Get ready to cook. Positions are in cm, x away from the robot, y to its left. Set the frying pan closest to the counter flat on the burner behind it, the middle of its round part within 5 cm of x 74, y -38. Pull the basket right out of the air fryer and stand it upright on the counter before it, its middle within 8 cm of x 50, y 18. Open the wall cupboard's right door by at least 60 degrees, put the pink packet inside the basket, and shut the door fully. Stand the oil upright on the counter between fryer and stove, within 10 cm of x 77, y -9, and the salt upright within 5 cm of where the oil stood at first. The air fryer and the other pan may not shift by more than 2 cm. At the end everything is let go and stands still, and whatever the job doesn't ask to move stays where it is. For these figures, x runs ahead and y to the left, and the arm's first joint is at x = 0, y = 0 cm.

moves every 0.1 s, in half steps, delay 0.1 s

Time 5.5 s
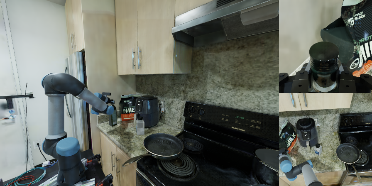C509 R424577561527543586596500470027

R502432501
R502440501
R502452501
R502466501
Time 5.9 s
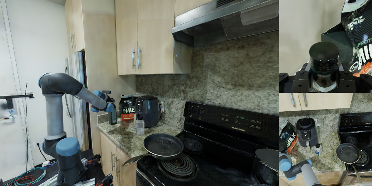C509 R424571561526544586596501471027

R502474501
R502482501
R502488501
R502496501
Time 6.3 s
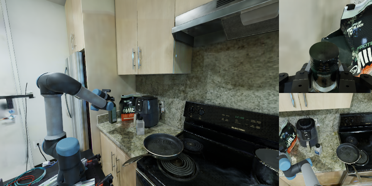C509 R424568561526543586596500471027

hold
R502504499
R502504499
R502506499
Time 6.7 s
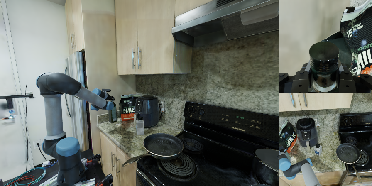C509 R424567561527542587596500470027

R500506500
R500508500
R500508500
R500508500
R498506499
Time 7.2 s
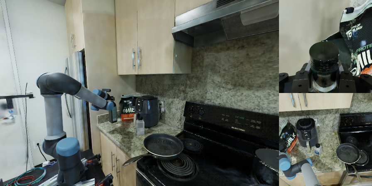C509 R424568561527542587596500470027

R498504499
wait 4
R509500484
R519498470500504500490
R543498435500510500490
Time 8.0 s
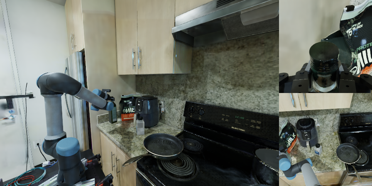C509 R424569560527542587596500470027

R565494404500516500490
R586494373500520500490
R601494350500524500490
R609494336500526500490
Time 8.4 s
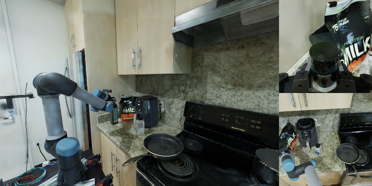C509 R432568548532543584593500464027

R615494329500528500490
R618494328501528498490
R620496326501528498490
R623496329501528498490
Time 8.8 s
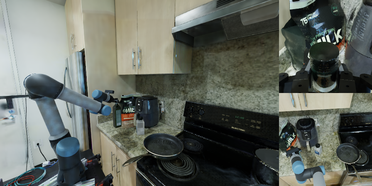C509 R447568528542543580589500454027

R625498330500528500490
R632498336500528500490
R637498339500528500490
R645498348500528500490
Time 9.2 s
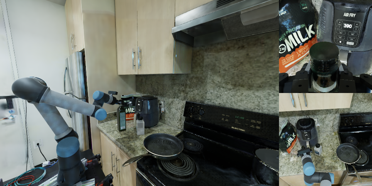C509 R465568506552543574582500442027

R652498352500528500490
R663498367501530498490
R673498381502530499490
R685498407502530499490
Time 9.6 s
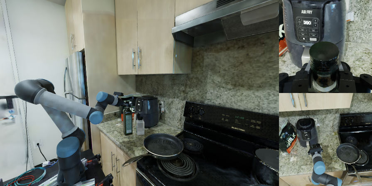C509 R481568491560543568575500434027

R696494431501530498490
R705492467501530498490
R710492493501530498490
R710492520501528498490
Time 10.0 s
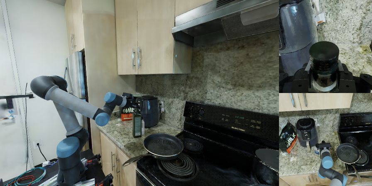C509 R504568484568543560566500425027

R709492539501526498490
R706492557501524498490
R703492570501522498490
R699492582501520498490
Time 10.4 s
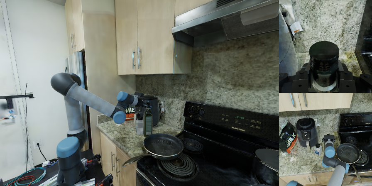C509 R529569488574543552558500418027

R695492591501518498490
R677504588501516498490
R657516582501512498490
R614536561501508498490
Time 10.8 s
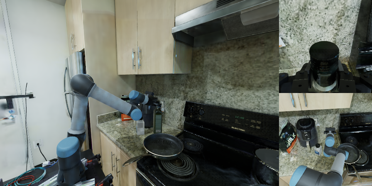C509 R551569499577543546551500414027

R575550542501506498490
R543548525
R523540513
R513522506
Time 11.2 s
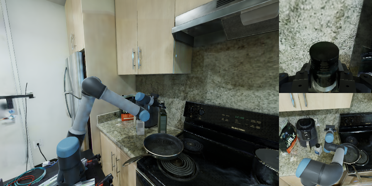C509 R559576503578544545550500413027

R508508502
R506500502
hold
hold
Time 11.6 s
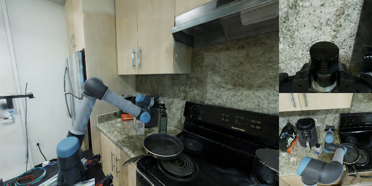C509 R560577504579543544549500413027

hold
R502500501502500501525
R502500501500500500525
R500500500500500500525
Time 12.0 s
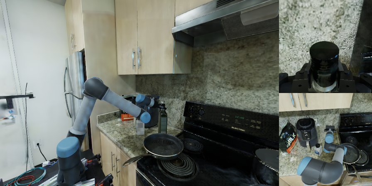C509 R560577504579542545549500413027

R500500500500500500525
R500502500500500500525
R498502499500500500510
hold
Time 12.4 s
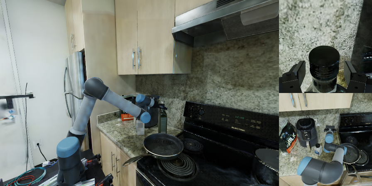C509 R561577504579542545549500413052

hold
hold
hold
hold
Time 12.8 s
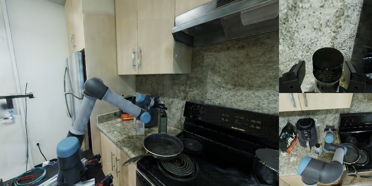C509 R561577504579542545549500413053

hold
hold
R486496492
R471490484
R437478465
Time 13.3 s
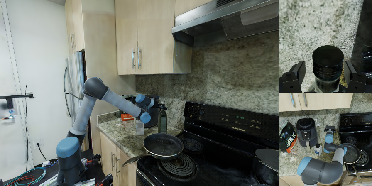C509 R560577504579543545549500413053

R406470450499498502500
R367474448496496507505
R339482452490492512505
R313504470484486520513
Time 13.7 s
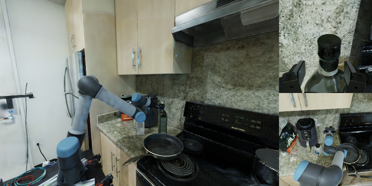C509 R547574498578544545550500413053

R296524486480482527513
R286540499476480533518
R279548508473478536516
R278554514473476538519
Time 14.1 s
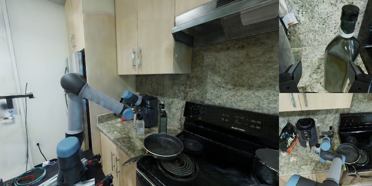C509 R523577497568557546556499417065

R277558516472476540515
R313576528473478536515
R350594538477480531512
R407590540483486522508
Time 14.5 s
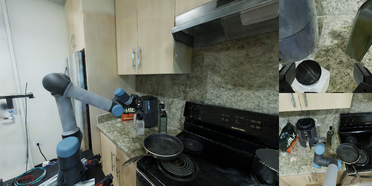C509 R499585500554571545564500423081

R454582539488490513500
R482558528493494509500
R495538517497498503500
R500522508
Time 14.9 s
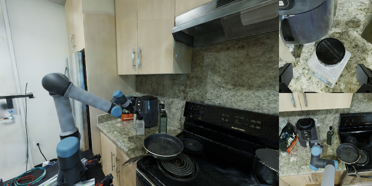C509 R493594504548576543567500426085

R501510504
R501506502
hold
hold
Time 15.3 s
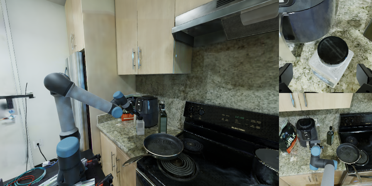C509 R493595504548576543567500426085

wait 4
R509512507
R516526515
R528542525
R536556533
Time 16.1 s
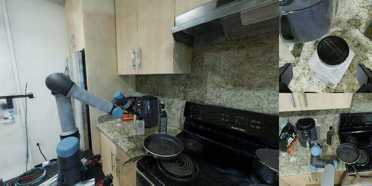C509 R494598505548577543567500426085

R536552533
R535546531
R525530522500500500460
R518516516500500500460
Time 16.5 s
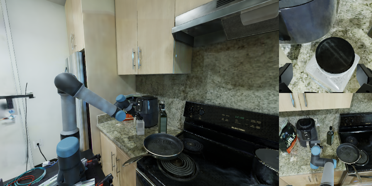C509 R498605509547577543567500426085

R512504510500500500460
R509498507
R507494504501500498460
R505494504501500498460
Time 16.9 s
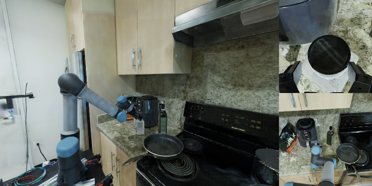C509 R499606510547577543567500426049

R504494501501500498460
R504496501501500498460
R502496501501500498460
R502496501
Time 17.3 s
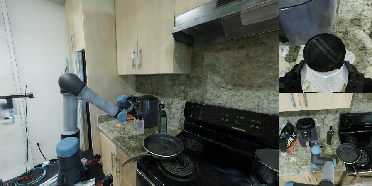C509 R499606510548577543567500426048

hold
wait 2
R498482499
R498464499
R498448499
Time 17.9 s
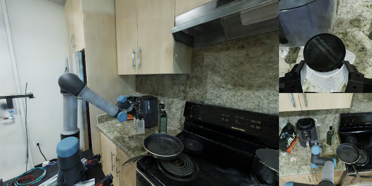C509 R499605510548577543567500426048

R498436499
R498448499
R498462499
R498478499
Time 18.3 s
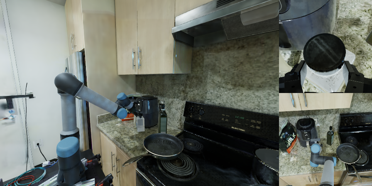C509 R499598510548576543567500426048

R500488500
R500494500
hold
hold
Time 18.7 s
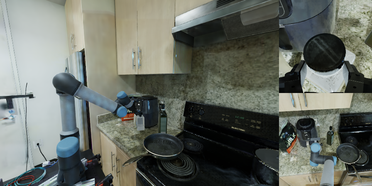C509 R499596510548577543567500426048

R500504500
R500504500
R500504500
R500504500
R500506500
R498506499
R498506499
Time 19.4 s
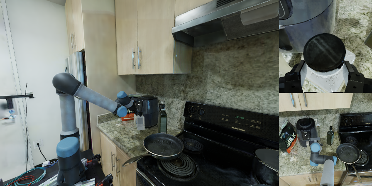C509 R499596510548576543567500426048

R498506499
R498504499
hold
hold
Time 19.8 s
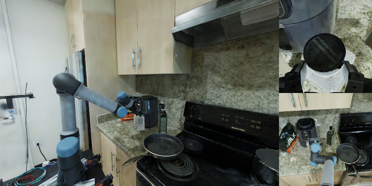C509 R499596510548576543567500426048

R482500503499496502490
R465500507
R422500519500490500490
R385498530500484500490
R353498550500480500490
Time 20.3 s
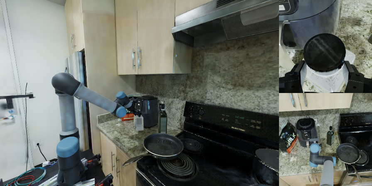C509 R493597512546577544569500428048

R331496566500476500490
R323494587500476500490
R321494603502474501490
R323494616502474501490
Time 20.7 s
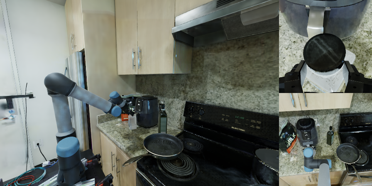C509 R474597520542577548576500435048

R327496625502474501490
R332496631501474498490
R334492636501474498490
R336492638501476498490
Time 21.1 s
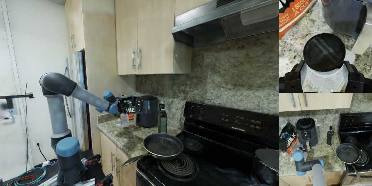C509 R453598535536577552583500444048

R335490640502478499490
R343498634502482499490
R352504626502484499490
R390524595502490499490
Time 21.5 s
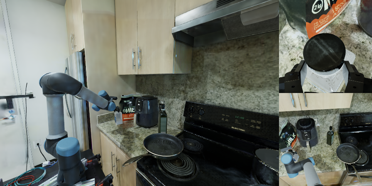C509 R433598551531577555587500451048

R425540566502494499490
R457542540
R479538523
R492524514
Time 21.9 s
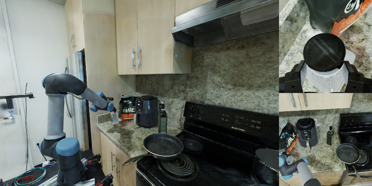C509 R424603558530577556589500454048

R498514508
R499506504
hold
hold
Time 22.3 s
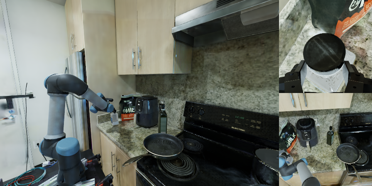C509 R424605559530577557589500454048

hold
hold
R502498501500500500530
R502500501500500500530
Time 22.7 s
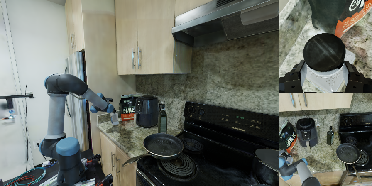C509 R424605559530577557589500454048

R502500501500500500530
R500500500500500500530
R500500500500500500530
R500500500500500500515
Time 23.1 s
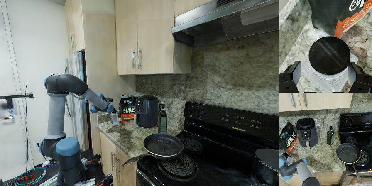C509 R424605559530577557589500454077

hold
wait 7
R496484491
R491470481
R487436459
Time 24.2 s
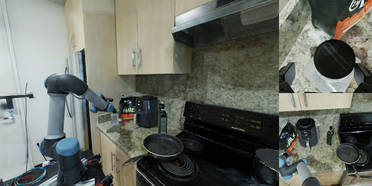C509 R423604559530576557589500454078

R483408437499502502500
R527404418497510503495
R574408407497520503495
R627428403495528505491
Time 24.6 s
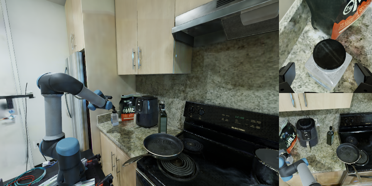C509 R424594552531577556588500452078

R665446403495534505491
R689460406492538506490
R703468408492540506492
R710472412492540506490
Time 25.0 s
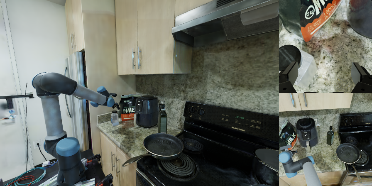C509 R444588541537579549580500439070

R713474415492542506492
R699500438495536505492
R682526458495530505494
R642544484497520503500
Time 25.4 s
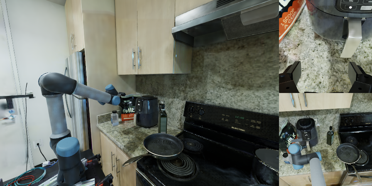C509 R469587532542581540569500427062

R604554500498512501500
R566542508500506500500
R539528509
R521514506
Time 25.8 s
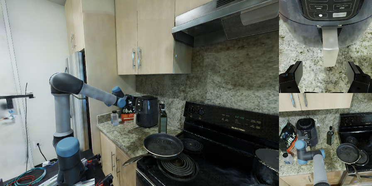C509 R481593531543582537565500424059

R511504505
R505500504
R503498503
R502496501
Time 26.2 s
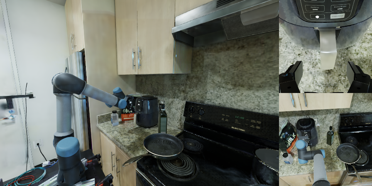C509 R482594532544582537565500424059

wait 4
R505510505
R510524509
R522544519
R530562527
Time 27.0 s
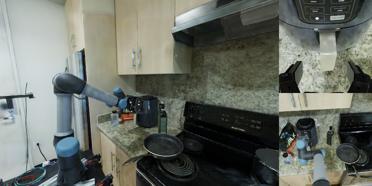C509 R483595532544582537565500424059

R535570531
R537572531
R532562528
R527552522
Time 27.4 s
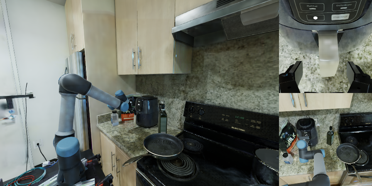C509 R487603536544582537565500424059

R518536516500500500460
R512524510500500500460
R507514506500500500460
R503510503
